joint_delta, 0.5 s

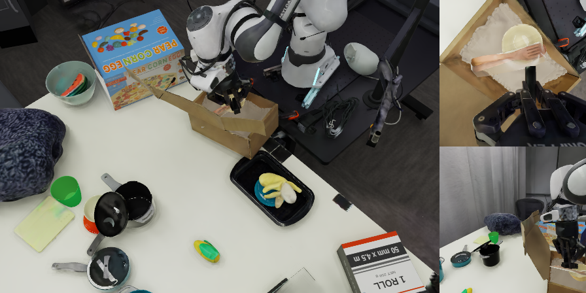R joints -27 -15 27 -150 19 123 -69, 358 35 153, -21 16 -96, -80 53 26, 18. Camera 904 593 1132, -35 -41 -84, -75 66 -1

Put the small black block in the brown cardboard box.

R573524530416539633545482
